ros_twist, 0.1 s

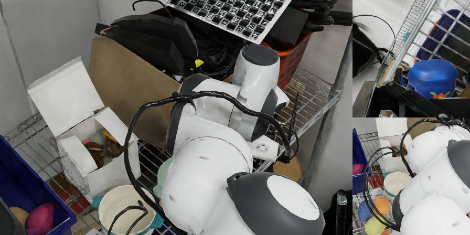R 628 -356 40, 6 -2 -100, 82 57 4, 89. Camera 169 237 1030, 49 -43 -76, -66 -76 0

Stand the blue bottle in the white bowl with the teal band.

twist: {linear: {x: -0.013, y: 0.009, z: -0.037}, angular: {x: -0.02, y: 0.00, z: 0.03}}
gripper: {position: 0.089}
